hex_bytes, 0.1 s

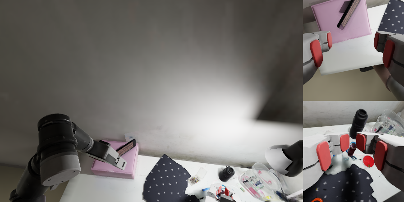R 354 786 180, 42 68 60, 89 -18 -42, 17. L -174 666 260, 6 98 20, 93 1 -36, 104. Base. Camera 905, 1 72 69, 100 -1 0

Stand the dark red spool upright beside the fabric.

7F47DC8098328177CAD8E80080080080080080000C800800800
